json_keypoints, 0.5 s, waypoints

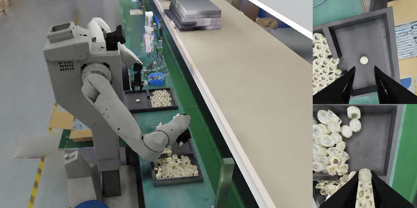R 477 -170 80, 0 17 -99, 100 -2 -1, 29. L 252 457 96, -9 -26 -96, -97 26 2, 47. Camera 130 -1469 1299, 12 82 -56, 99 -14 0
{"right": {"points": [477.3, -190.3, 198.0, 452.4, -169.2, 80.0, 501.1, -170.1, 79.6]}, "left": {"points": [262.2, 488.9, 211.1, 219.7, 465.8, 96.3, 284.1, 448.6, 95.3]}}

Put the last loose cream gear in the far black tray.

{"right": {"points": [424.5, -68.2, 198.2, 403.4, -40.7, 81.4, 444.8, -42.4, 80.9]}, "left": {"points": [321.5, 548.7, 237.7, 280.7, 511.2, 126.2, 346.4, 499.6, 126.0]}}
